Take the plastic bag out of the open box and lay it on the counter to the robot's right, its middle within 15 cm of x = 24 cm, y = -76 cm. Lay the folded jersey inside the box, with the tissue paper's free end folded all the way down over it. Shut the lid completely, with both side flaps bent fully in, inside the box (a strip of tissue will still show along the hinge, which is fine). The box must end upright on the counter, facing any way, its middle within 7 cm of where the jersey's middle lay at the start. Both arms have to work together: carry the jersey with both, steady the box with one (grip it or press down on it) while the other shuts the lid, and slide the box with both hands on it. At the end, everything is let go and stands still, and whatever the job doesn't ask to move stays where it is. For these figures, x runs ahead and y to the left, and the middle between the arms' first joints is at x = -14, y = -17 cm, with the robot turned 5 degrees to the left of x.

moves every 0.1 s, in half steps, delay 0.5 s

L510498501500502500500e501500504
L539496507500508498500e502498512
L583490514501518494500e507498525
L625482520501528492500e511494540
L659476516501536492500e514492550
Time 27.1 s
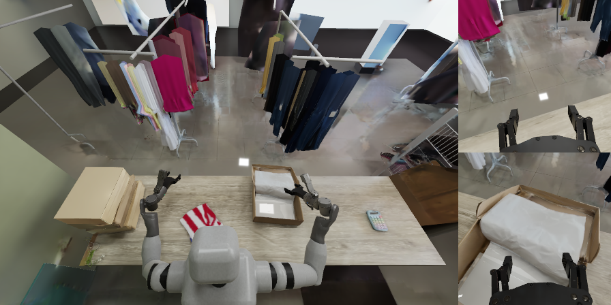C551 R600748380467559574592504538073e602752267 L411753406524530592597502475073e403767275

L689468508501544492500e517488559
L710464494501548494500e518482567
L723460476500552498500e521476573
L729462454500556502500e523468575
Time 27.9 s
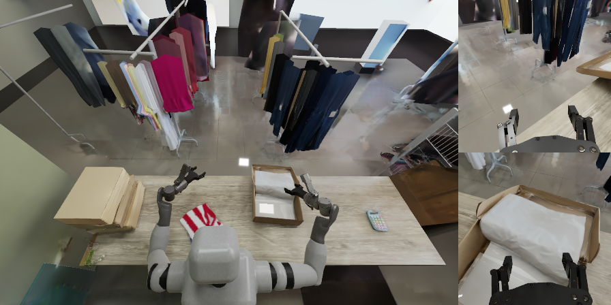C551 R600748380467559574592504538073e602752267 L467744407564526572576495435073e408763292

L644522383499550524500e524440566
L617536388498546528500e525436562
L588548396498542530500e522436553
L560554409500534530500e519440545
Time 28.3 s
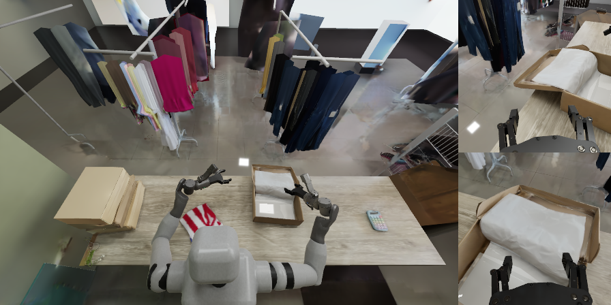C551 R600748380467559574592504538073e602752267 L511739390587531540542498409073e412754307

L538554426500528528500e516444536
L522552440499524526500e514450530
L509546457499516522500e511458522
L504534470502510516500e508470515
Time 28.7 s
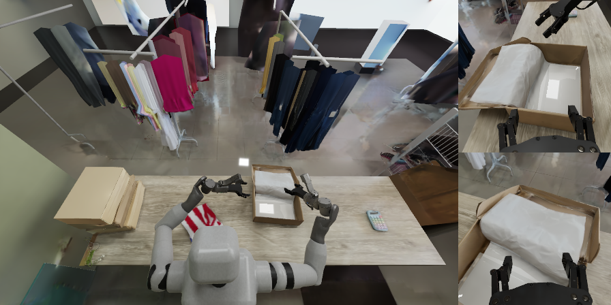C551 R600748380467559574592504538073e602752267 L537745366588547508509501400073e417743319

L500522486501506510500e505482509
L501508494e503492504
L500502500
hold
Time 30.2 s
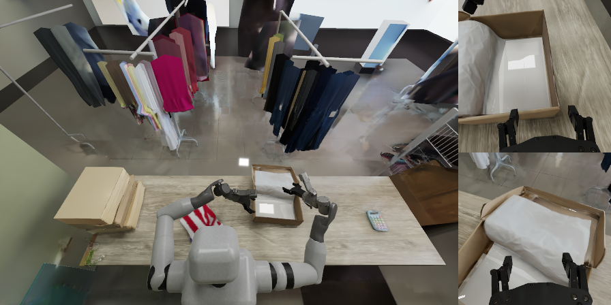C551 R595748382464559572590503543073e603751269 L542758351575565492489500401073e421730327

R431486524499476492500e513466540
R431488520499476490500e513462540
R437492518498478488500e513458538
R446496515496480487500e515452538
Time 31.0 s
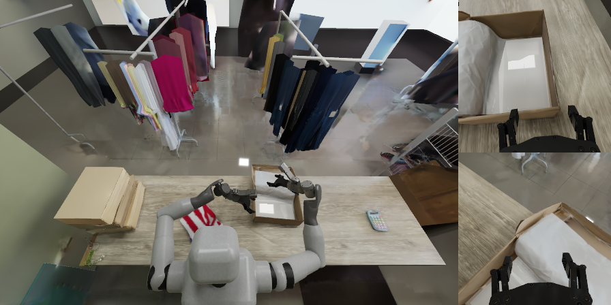C551 R568744391448564557573498569073e607739284 L542758351575565492489500401073e421730327

R508510501492492483500e514442514
R522512501492496483500e515442506
R538514499492500483500e516442502
R549514496492502485500e515444496
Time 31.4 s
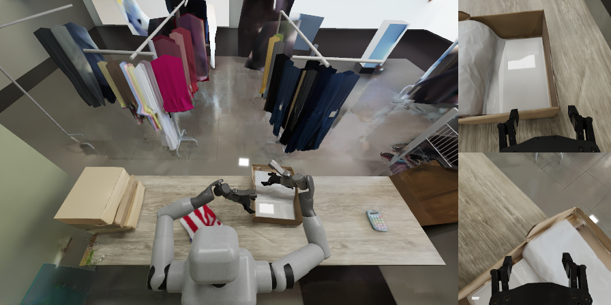C551 R560745392448572546562494578073e610729290 L542758351575565492489500401073e421730327

R559512495492504487500e513446492
R567512494492508487500e511450489
R574512491491510489500e512454485
R576510487491512491500e510458481
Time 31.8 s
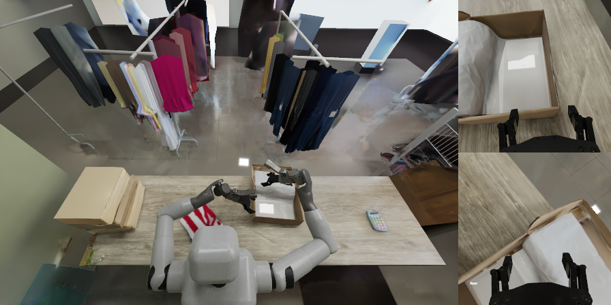C551 R563748391455580539558493581073e613718292 L542758351575565492489500401073e421730327

R580508486493514493500e511464479
R579508484493514495500e509468475
R577508479493514495500e509472475
R573506479494514497500e509478475
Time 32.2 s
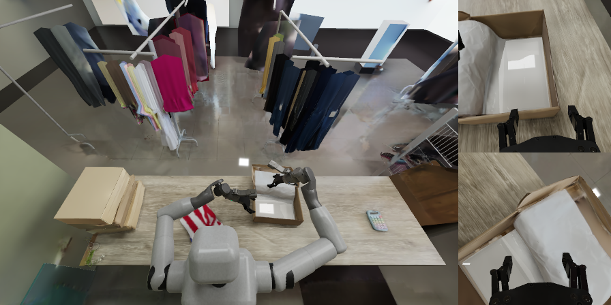C551 R575752389464586535561494579073e616708290 L542758351575565492489500401073e421730327

R567506478496514500500e507482475
R561508479496514500500e507486477
R555508481496512500500e504488480
R547508482498510502500e504492482
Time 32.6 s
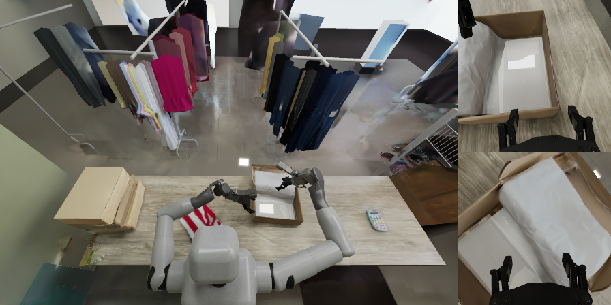C551 R590754386470590532568496573073e618701285 L542758351575565492489500401073e421730327

R540506485498510502500e504494484
R534504488498508500500e503496488
R523502491e501496490
R513502494500504502500e501498494
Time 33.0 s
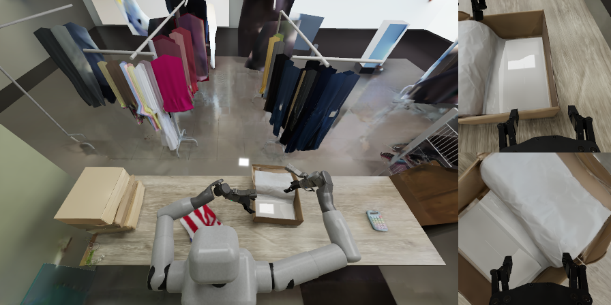C551 R602756381473591532574498567073e619698281 L542758351575565492489500401073e421730327

R506500499e500500498
R504500500
hold
hold
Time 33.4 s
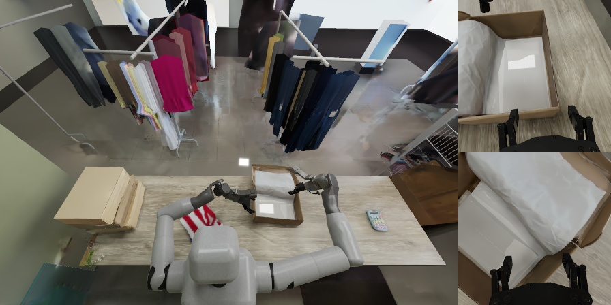C551 R608758379474591532577500564073e620697278 L542758351575565492489500401073e421730327

hold
R506520499500492500474 L521520495502500514474
R508538499500484500474 L539538491503500527474
R504534497498488500484 L534524488504502519483
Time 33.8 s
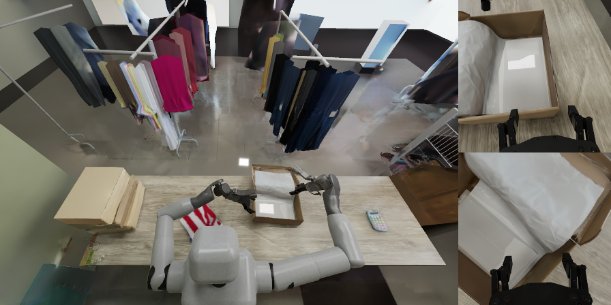C551 R609757378474591532578500563073e620697278 L542758351575565492489500401073e423729327

R502530496498490500471 L527520495504500515469
R502528498500488500473 L526526499502500518472
R504530497498488500483 L531524492502502518482e551458512
R502522498498492500500 L522518499502500514500e537460511
R502518500498494500479 L514516502505500511479
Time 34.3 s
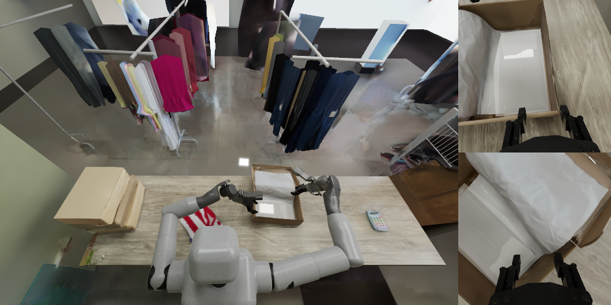C551 R610762378472591530573500568047e619697279 L548763349567574492489500401048e430726329

R500516500500494500480 L512514500503498508479
R500514498500494500490 L512510498501500508490
R500512498 L510508499501500506500e520468504
R500510500498496500500 L508508501501500506500e516466504
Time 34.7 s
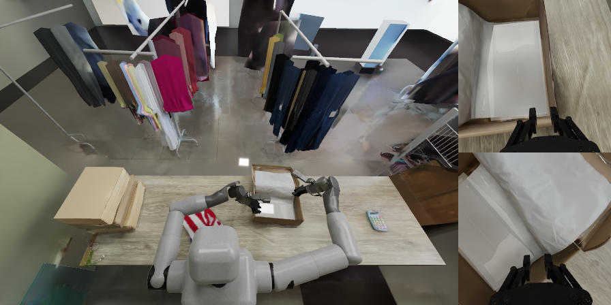C551 R611767378470591528568500573021e619698281 L553767348558581493489499401021e439722331

R500510500e497490510 L505508505503500506500
R500510500500496500500 L510506501501500506500
R504506500 L508506499
L504504500
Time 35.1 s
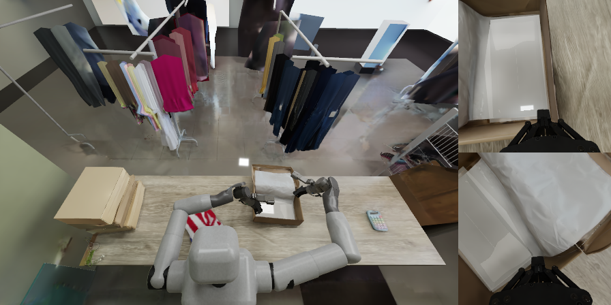C551 R612770378469591527566500575000e619698282 L555770347554584493489499401000e444718331

Le500484502
Le500484502
L497498506
hold
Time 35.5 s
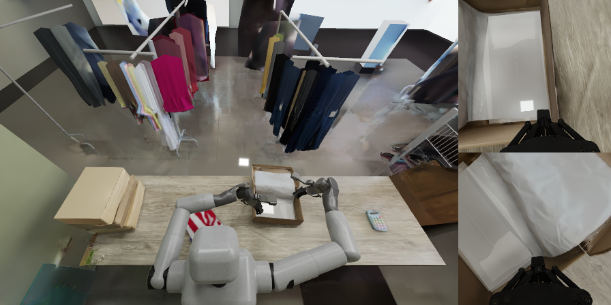C551 R612772378469591526564500577000e618697283 L557771347550586494489499401000e447714332

hold
hold
hold
R505528507 L492528497
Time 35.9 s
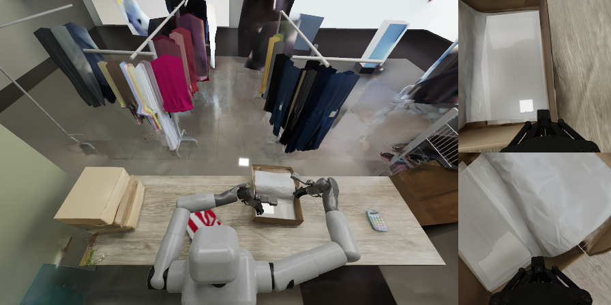C551 R612772378469591526564500577000e618697283 L557771347550587494489499401000e448712332

R513556512500498500500 L487558494
R514560504 L485560492
R520532504 L481530488
R525510511 L476506485e475488505
R530502506 L469500492e469480506
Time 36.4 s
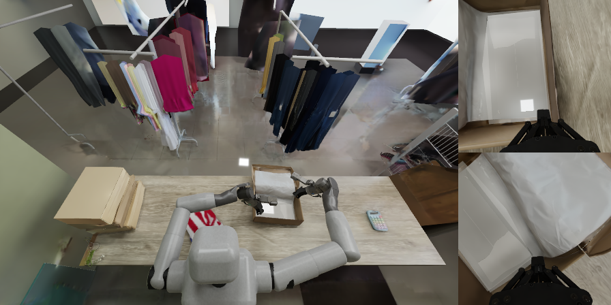C551 R612773379468591528564499577000e618698285 L557773348550586495489500401000e447714332

R532504498 L465500504
R518502466500496502500 L459502519501498506500
R502504438500492502500 L452502532501498508500
R501502430500492502500 L449504538503498510500
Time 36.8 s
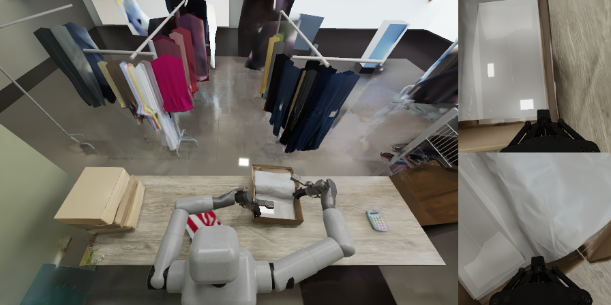C551 R616780381468591527563499578000e616699289 L553780345550586493490498401000e443717332

R492500433502490502500 L454506543501496506500e477468503
R485500430502488502500 L461506541500496500500e476474501
R482500433502488502500 L462506544
R476500434502486502500 L467506540502496500500
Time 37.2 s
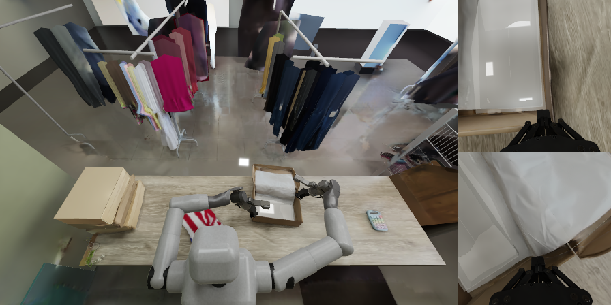C551 R618780376466591525560500580000e617699286 L546779347549587494489499401000e438713333

R470500434500484502500 L471506541502494500500
R468500437500484502500 L473504541500494498500
R463498441502484502500 L477504539
R459498438501482504500 L479504540500496498500
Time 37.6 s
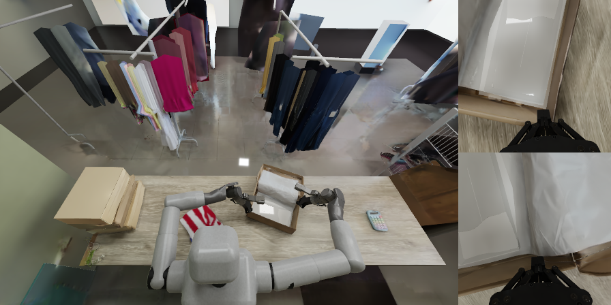C551 R616780362463590523553500585000e621700272 L539779354548587495490499400000e433709333

R459498442501480504500 L481502540
R456500446500478502500 L485504538500496498500
R455500444500474502500 L487504539
R465500455500478502500 L490504529502496500500
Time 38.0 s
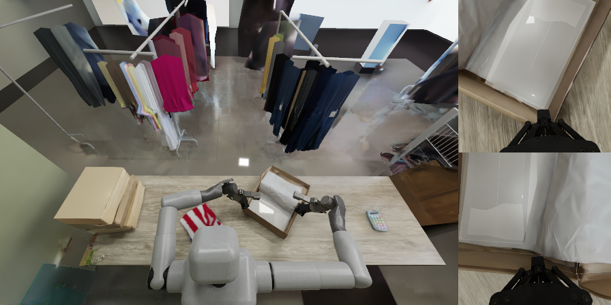C551 R609780350459589519543500590000e622702261 L535780361550586496492499400000e430708333

R463500457500482502500 L495502528502496498500
R454502450500480502500 L498502530
R454502450500478502500 L496504530500496498500
R454502452498486502500 L500504528
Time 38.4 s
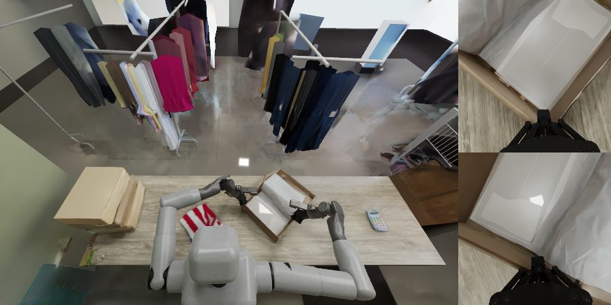C551 R600780339455588513527500596000e622704253 L532780368552585496494499400000e430708333

R448502449498492502500 L502502529500496498500
R448502449498492502500 L504502529
R445500455500494502500e494484469 L507502525
R441500456500494502500e493478473 L509502525500498498500
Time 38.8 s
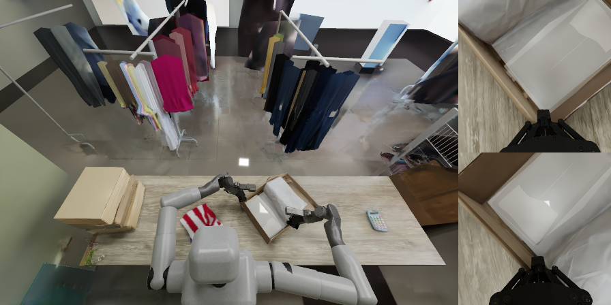C551 R592780330452587507513499599000e621706248 L532780373554584498496500400000e431708333

R443504453498494502500 L511502522
R441504456 L514502518500496498500
R439502460498496500500 L516502518
R438500462498494502500e497482490 L518502516500498498500
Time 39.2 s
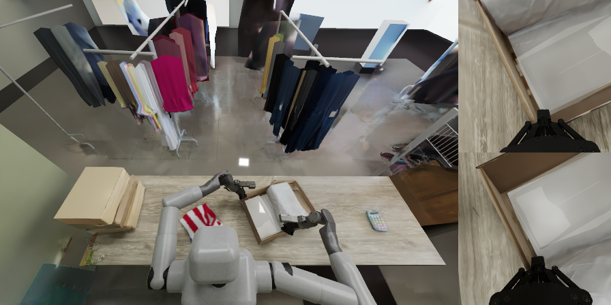C551 R581780322450587505508499600000e619706241 L533780378555584498497500400000e434709333

R451500472e500478500 L515500510
R464502479 L512500503
R476502485 L508500503e502512498
R481500490 L505500505502498498500e500512500
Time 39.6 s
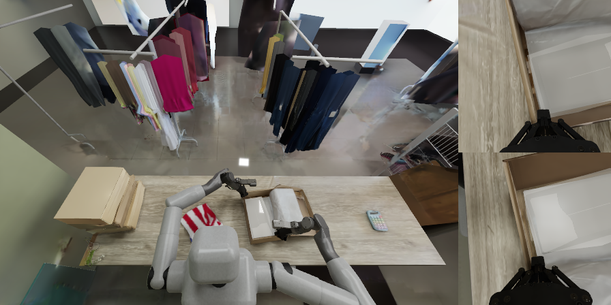C551 R569780314450586503505499600000e618703237 L536780381556583499499499400000e438709333

R490500501 L503498492
R496498514 L498496482
R500468516e504490517 L495458477498500500514
R502438514e501490504 L493420477498500498506
